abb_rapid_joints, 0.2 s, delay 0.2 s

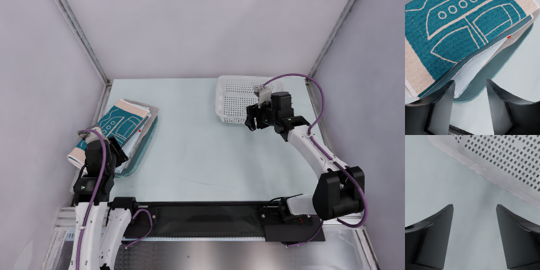R joints 11 78 58 -20 -14 -6, 359 -191 175, 68 39 -62, 44 -89 -7, 63. L joints 0 29 43 -48 -17 -19, 190 349 213, 80 30 -52, 42 -90 13, 47. Camera -172 10 943, 51 1 -86, 0 -100 -2
T_ROB_R: MoveAbsJ [11.4,77.6,57.5,-19.8,-14.1,-5.8], vmax, fine, tool0;
T_ROB_R: g_MoveTo 62.9;
T_ROB_L: MoveAbsJ [0.1,28.8,43.0,-47.8,-17.4,-18.9], vmax, fine, tool0;
T_ROB_L: g_MoveTo 46.9;

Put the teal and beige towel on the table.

T_ROB_R: MoveAbsJ [7.9,98.2,86.8,-52.5,-21.1,-50.6], vmax, fine, tool0;
T_ROB_R: g_MoveTo 62.2;
T_ROB_L: MoveAbsJ [38.2,37.9,48.4,-48.3,2.1,-15.1], vmax, fine, tool0;
T_ROB_L: g_MoveTo 46.0;
